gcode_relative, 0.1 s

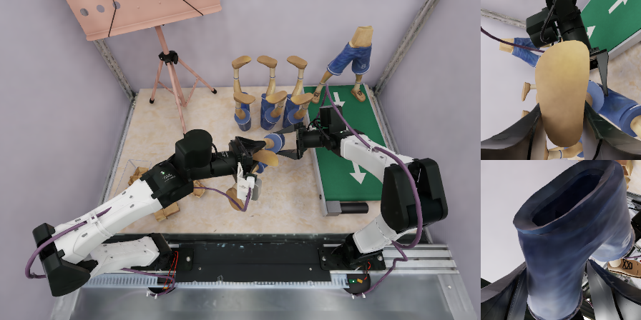R 324 -70 197, 19 91 -37, -77 -10 -63, 59. L 214 -15 326, 24 -95 -20, -48 7 -88, 30. Camera -117 19 860, 50 3 -87, 0 -100 -4

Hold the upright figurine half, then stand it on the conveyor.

T1 G91 G1 X-0.4 Y0.3 Z2.4 A0.2 B0.0 C0.1 S18.1
T2 G91 G1 X0.0 Y0.0 Z0.0 A0.0 B0.0 C0.0 S0.0
